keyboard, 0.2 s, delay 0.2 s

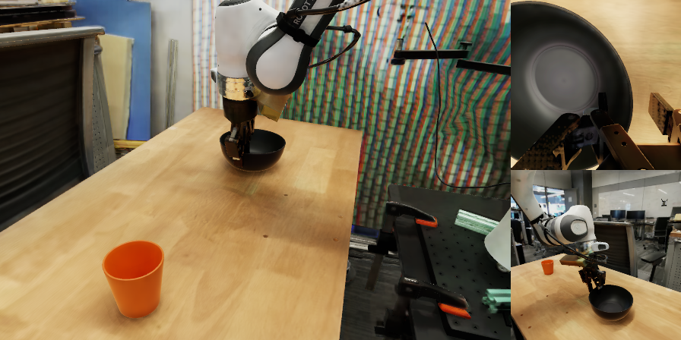R -12 350 746, 6 98 21, -28 22 -94, 42. Camera 407, 3 46 89, 100 -6 0

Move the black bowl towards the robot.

> a1 x42
